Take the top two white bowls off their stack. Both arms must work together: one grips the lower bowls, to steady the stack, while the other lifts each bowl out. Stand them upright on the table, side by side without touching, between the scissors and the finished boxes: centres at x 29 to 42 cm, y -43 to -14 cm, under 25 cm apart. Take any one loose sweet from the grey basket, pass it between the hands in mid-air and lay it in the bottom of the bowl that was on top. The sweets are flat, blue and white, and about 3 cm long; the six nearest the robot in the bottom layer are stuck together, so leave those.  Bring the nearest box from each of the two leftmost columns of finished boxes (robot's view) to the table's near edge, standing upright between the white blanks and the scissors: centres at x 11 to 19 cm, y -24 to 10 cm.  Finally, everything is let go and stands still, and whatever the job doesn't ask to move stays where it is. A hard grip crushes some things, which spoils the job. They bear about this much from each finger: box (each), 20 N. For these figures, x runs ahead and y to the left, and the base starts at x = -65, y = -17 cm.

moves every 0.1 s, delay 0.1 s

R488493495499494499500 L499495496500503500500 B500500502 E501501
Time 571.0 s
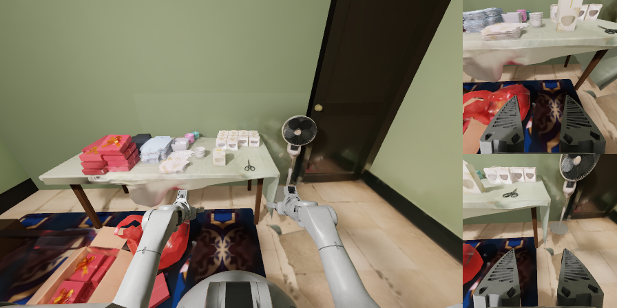C527 R566664410501565576600500498119e553606263 L447669405498567574600501501119e436606260 E500527

R476485491498489498500 L498489492501506499500
R462476484497481497495 L496484487501508499500
R453470479496476496495 L494483484501509500500
R452466479496475495495 L493479482502512499500
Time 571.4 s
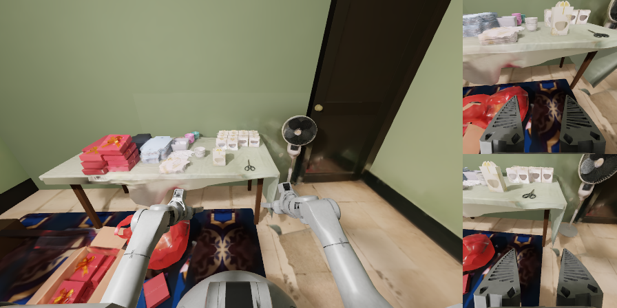C528 R554655408488567573598498518115e561605266 L447662405506566575600500492119e431603260 E500527

R453465480496475494500 L493476480502513499500
R464470485497480495500 L491475478502514500494
R476476491498486496500 L493474477502514499494
R481482493498489497500 L491473477502514500500
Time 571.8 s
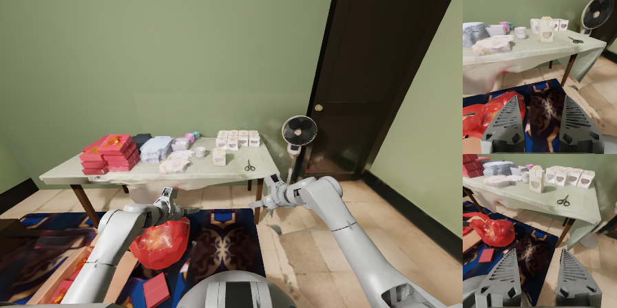C528 R535644400470572562587494548112e574602273 L445652398522563574596498474114e417599253 E500527

R482484494499490498500 L493473478502515500500
R484486495499491498500 L494473478503515499500
R484487494499492498500 L494473478503515499500
R486484495499492497495 L495474477502515500495
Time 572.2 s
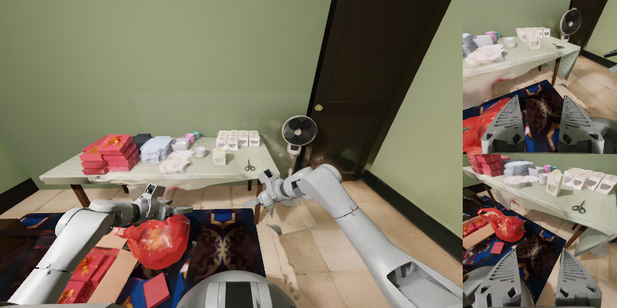C528 R525638397462574555579495561112e582597280 L443640389538560570589497454112e403590247 E500527

R486483496499490496495e526474528 L494474477502515500495
R479476495499486495495 L493474477502515499500
R469470491498482496500 L493475477502515499500
R460463489498479496495 L493475477502515499500
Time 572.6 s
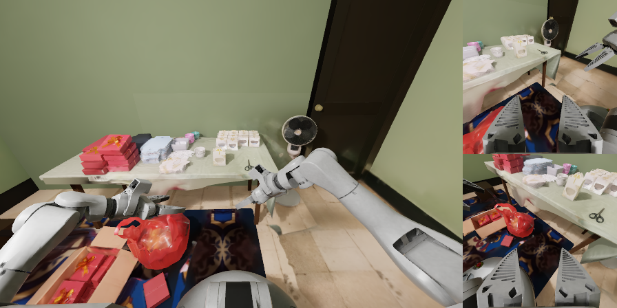C528 R514633391456578544566494575105e590587292 L441629380554557562577497436107e394581243 E500527

R455459488498477496500 L493474478502515499500
R451455488498475496500e498439551 L493474479502514499495
R451453490499475496500e490434549 L493474479502514499495
R451450494499476497494 L494477481502513499500e482466503
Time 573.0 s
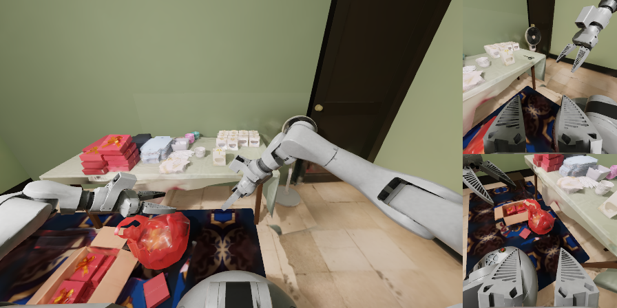C528 R494622381449584521535498594101e590568310 L439618370567554551561498421103e388572243 E500527

R448451491499476497494 L494478485502511499500e482464504
R457459493500480497500 L492486487501509501500
R465467494500484498500 L494488489501507500500
R480482498501492499500 L497491495501504500500
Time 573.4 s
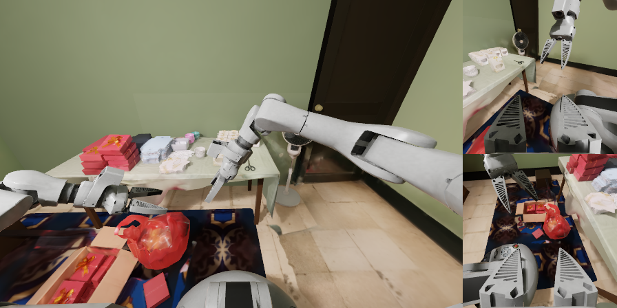C528 R477607375450586502505501600095e580548323 L437610364575552541549499413102e383562244 E500527

R492491502501497500500 L499495500e496488500
R499499501 L500498501e496490500
L498503499
hold
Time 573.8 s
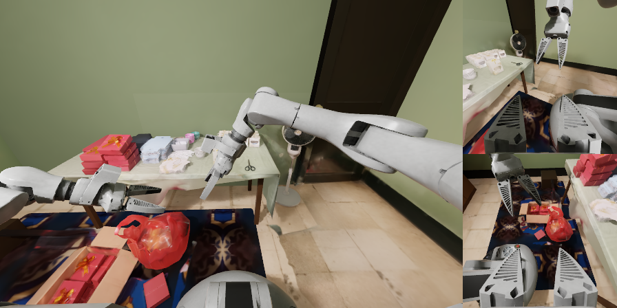C528 R473604375450587500500501600095e577544325 L437608363576552540547500412102e382559245 E500527

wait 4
B505500500
B510501500
B515501500
B519502500
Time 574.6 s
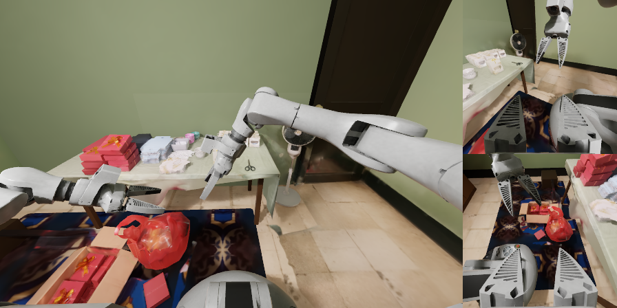C528 R473604375450587500500500600095e576544325 L436608363576552540547500412102e382559245 E500527

B521502500
B521502500
B521503500
B521503500
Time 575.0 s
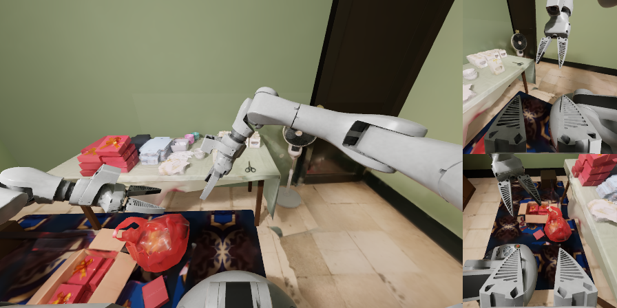C528 R474607375450587499499500600095e578547325 L437611363576552540547500412102e384562244 E500527

B521503500
B522503500
B522503501
B522503501
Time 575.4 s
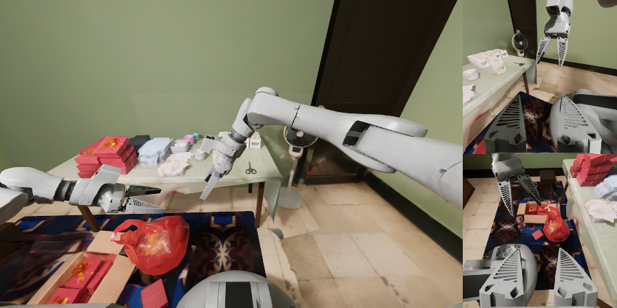C528 R470606374450587500501500600095e573546323 L433610362576552539546500411102e378561244 E500527

B522503500
B522502500
B521502500
B521502501
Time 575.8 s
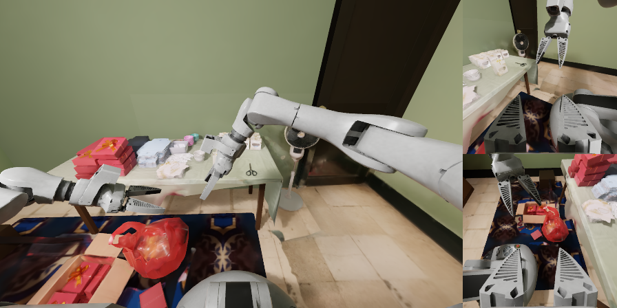C527 R472603375450587499499500600095e576543326 L435607363575552541548500412102e382558244 E500527

B521503501
B521503501
B522503500
B522503500
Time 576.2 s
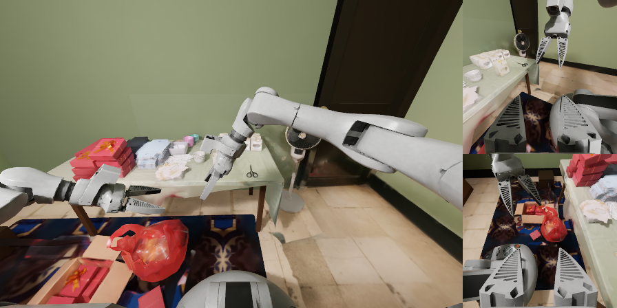C528 R476605373450587499499500600095e580544324 L439609361575552541548500412102e386559242 E500527

B522503501
B522503501
B522503500
B521503500
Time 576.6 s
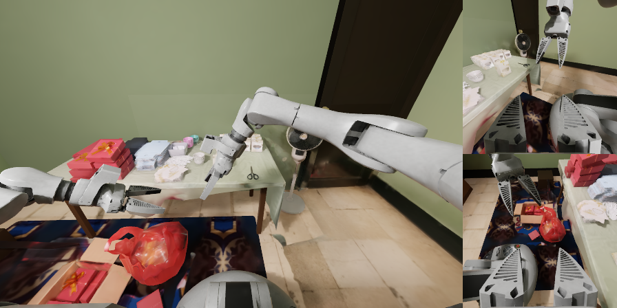C527 R471606374450587500501500600095e574545324 L434610363576552539546500411102e379560244 E500527

B521503501
B521502501
B521502501
B522502501
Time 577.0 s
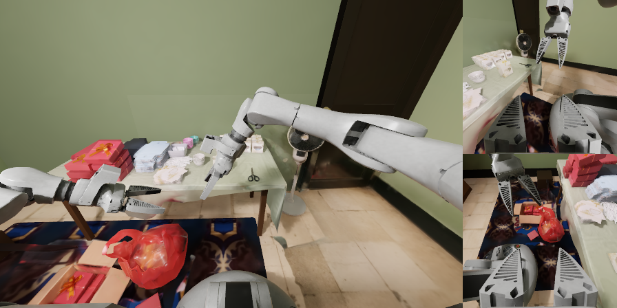C527 R474601376450587500500500600095e577541326 L437606364576552540547500412102e382556246 E500527

B522503500
B522503500
B522503500
B522503500
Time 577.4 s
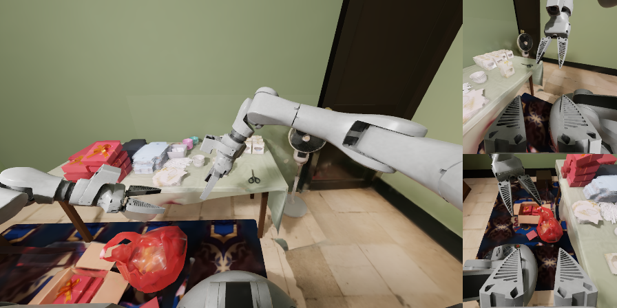C527 R472602376450587499499500600095e575542327 L435606364575552541548500412102e382556245 E500527

B522503501
B521503501
B521503500
B521503500
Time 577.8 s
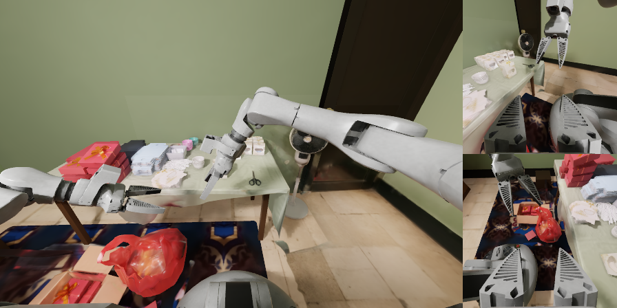C528 R471605373450587500500500600095e574545323 L434609362576552540547500412102e379560244 E500527

B521503501
B522502501
B522502501
B522502500
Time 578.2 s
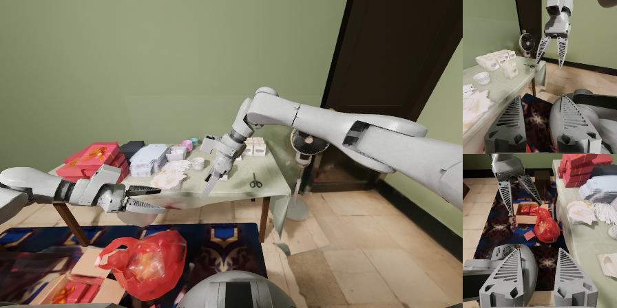C528 R474606374450587500500500600095e577545324 L437610363576552540546500411102e382560245 E500527

B522503500
B522503500
B521503501
B521503501
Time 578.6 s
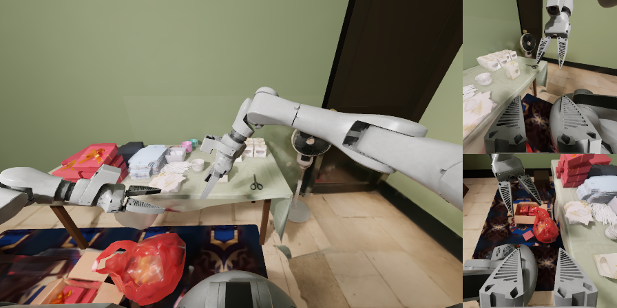C527 R472601378450587500500500600095e576540328 L435605366576552540547500412102e381555248 E500527

B521503500
B521503500
B522503501
B522503501
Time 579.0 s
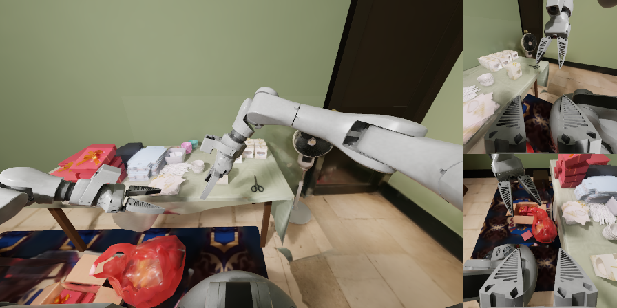C527 R473601376450587499499500600095e577540327 L436605364576552540547500412102e383555245 E500527

B522503500
B522503500
B522502501
B521502501
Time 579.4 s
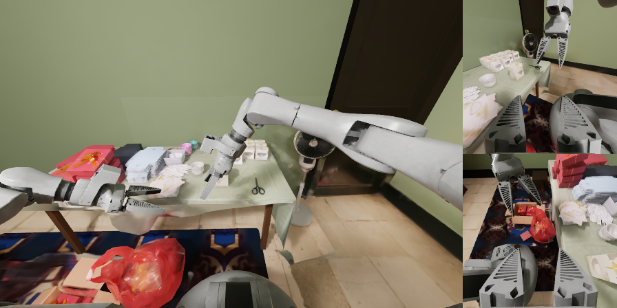C528 R471605375450587500500500600095e574545324 L434609363576552540547500412102e379560245 E500527

B521502500
B521503500
B521503501
B522503501
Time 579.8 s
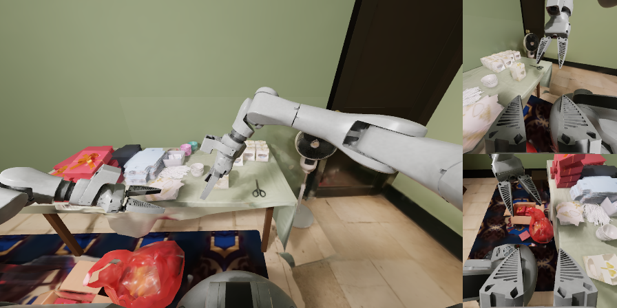C528 R471603375450587500501500600095e574542324 L435607364576552539546500411102e379557246 E500527

B522503501
B522503500
B522503500
B522503500
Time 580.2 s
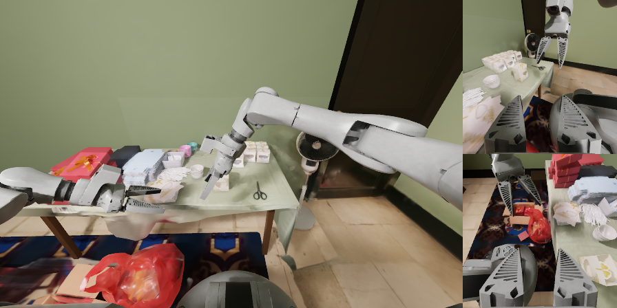C527 R472604375450587501502500600095e574543323 L435608364577552538545500411102e378558247 E500527

B521503500
B521503501
B521502501
B521502501
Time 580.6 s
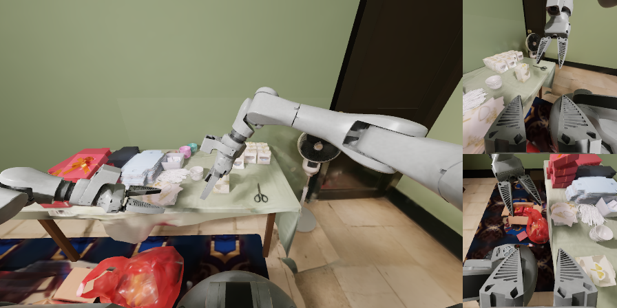C528 R472605374450587499499500600095e576544326 L435609362575552541548500412102e382559243 E500527

B522502501
B522503500
B522503500
B522503501
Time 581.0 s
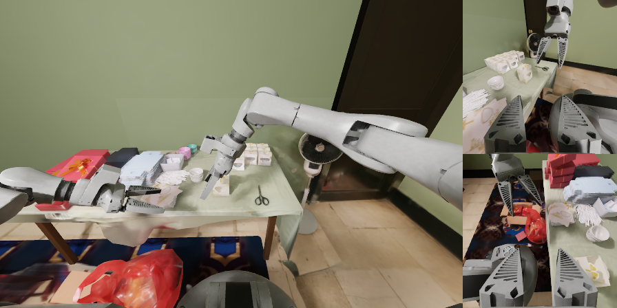C527 R477602375450587499499500600095e581542326 L441607363576552540547500412102e387557245 E500527

B522503501
B521503500
B521503500
B521503501
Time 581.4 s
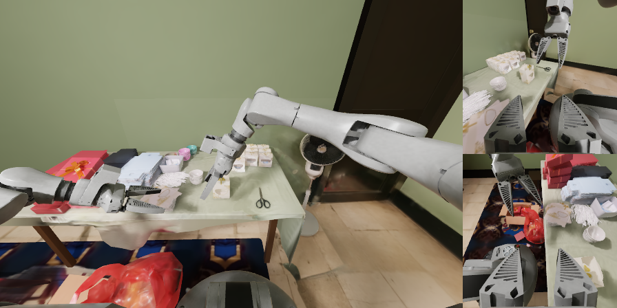C528 R471606375450587500500500600095e574546325 L434610363576552540547500412102e380561245 E500527

B521503501
B522502501
B522502501
B522502500
